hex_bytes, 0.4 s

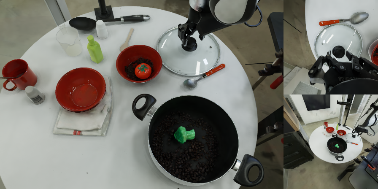R 178 604 533, 1 100 0, -92 1 -38, 66. Camera 667, -2 89 46, 100 2 0

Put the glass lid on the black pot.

8038047FF8008008003ED
